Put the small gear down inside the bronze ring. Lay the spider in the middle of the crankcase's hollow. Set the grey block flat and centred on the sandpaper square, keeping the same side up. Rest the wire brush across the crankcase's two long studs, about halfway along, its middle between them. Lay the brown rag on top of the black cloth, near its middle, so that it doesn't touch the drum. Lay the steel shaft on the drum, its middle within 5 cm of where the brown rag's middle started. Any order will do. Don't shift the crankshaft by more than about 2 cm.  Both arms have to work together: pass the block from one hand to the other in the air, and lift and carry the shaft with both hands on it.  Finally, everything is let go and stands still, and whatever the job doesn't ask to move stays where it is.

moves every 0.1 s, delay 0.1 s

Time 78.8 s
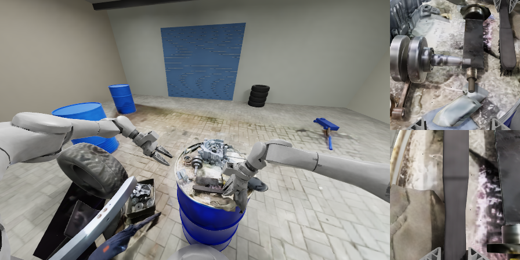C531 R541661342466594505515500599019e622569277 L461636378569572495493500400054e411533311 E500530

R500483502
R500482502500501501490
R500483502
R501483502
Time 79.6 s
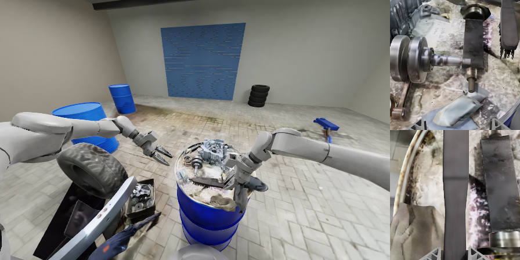C531 R540647343460592506523503597019e624566276 L461636378569572495493500400054e411533311 E500530

R504502496498504502490
hold
R499499502
R498498502
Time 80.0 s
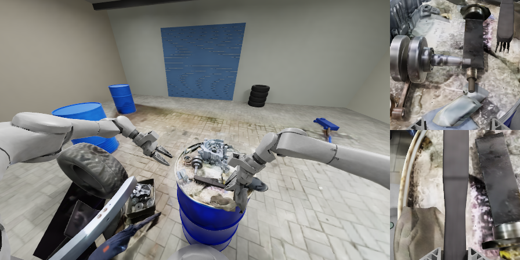C531 R542648342460591506527506596019e625566274 L461636378569572495493500400054e411533311 E500530

R498498502
R499498501
hold
hold
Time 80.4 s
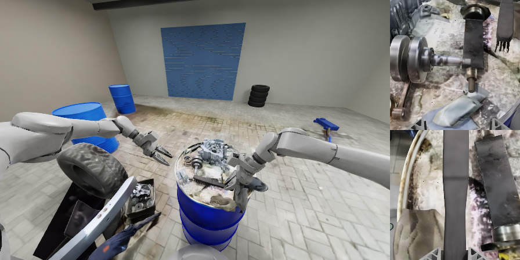C531 R541648342459591506527506596019e624566274 L461636378569572495493500400054e411533311 E500530

hold
R499499504500501501490e499501502
R499496514500504502490e497504504
R498493528500509505490e493508507
R499490539499514508490e491511508
R500488548498518510490e488515509
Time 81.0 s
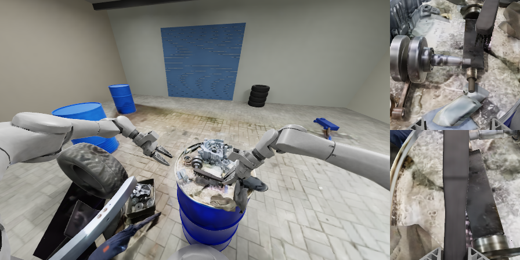C531 R540643354453588512537507593019e622568276 L461636378569572495493500400054e411533311 E500530

R502486554498521513490e485518510
R506484556496524517490e484520508
R512486555494527520490e482522507
R518489554492529522490e480523505
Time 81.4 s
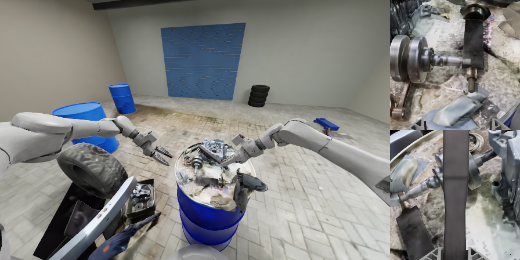C531 R542635376442577526560519578019e617574279 L461636378569572495493500400054e411533311 E500530

R525495546490529524490e479523503
R532500540488529526490e479523501
R536510530486529528490e480523498
R538518521486528528490e481522495
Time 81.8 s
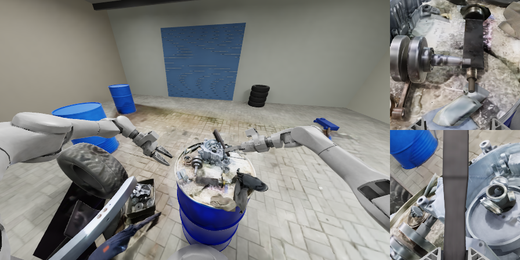C531 R556629399431555547573557539019e609583281 L461636378569572495493500400054e411533311 E500530

R540526511486526527490e482521493
R537530502486523525490e484518493
R531533496487520523490e486515493
R524531492489516519490e489513493
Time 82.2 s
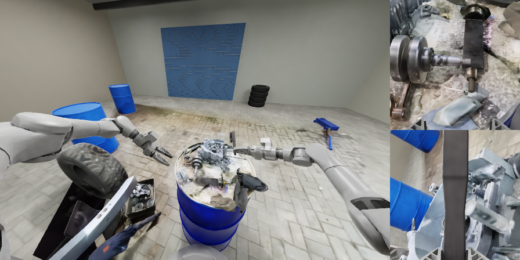C531 R573637404434540563554584504019e603590279 L461636378569572495493500400054e411533311 E500530

R517526491491512514490e492509495
R508516493494506509490e495505497
R501508495497502504490e498502499
R497501498
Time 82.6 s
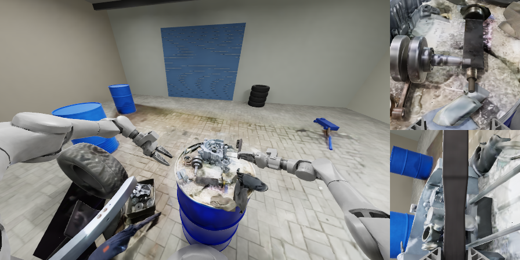C531 R579644402436537568543590491019e600593277 L461636378569572495493500400054e411533311 E500530

R497499498
R498500498
R498500498
R498500498
hold
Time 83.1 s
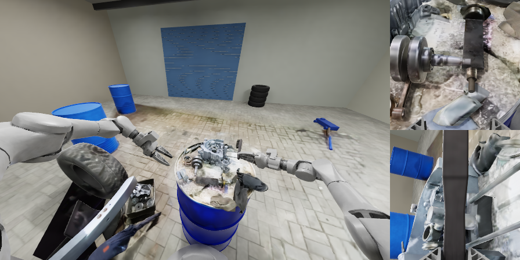C531 R578644402436537568542590491019e600593277 L461636378569572495493500400054e411533311 E500530

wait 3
R499506500
R499512501
R500515502
R500512504
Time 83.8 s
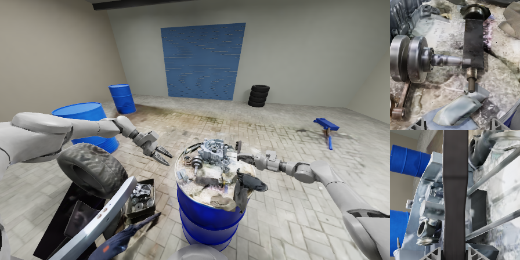C531 R578648401436537567542590491019e599593277 L461636378569572495493500400054e411533311 E500530

R500513503
R500513503
R501508503
R501504504
